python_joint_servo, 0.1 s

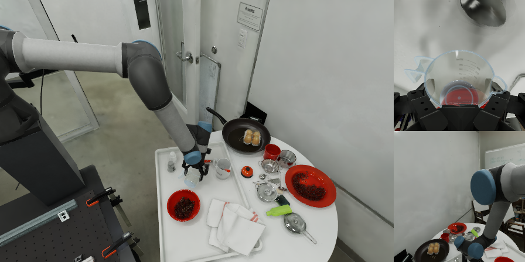R joints -203 12 59 -139 -117 -47, 517 -199 65, -49 -28 -83, 49 -87 1, 75. Camera 175 -684 1019, 42 56 -71, 80 -60 0
arm.servo_j([-3.548, 0.203, 1.037, -2.430, -2.037, -0.826])
arm.gripper.move(0.075)

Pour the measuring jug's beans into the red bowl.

arm.servo_j([-3.548, 0.222, 1.035, -2.462, -2.027, -0.845])
arm.gripper.move(0.035)
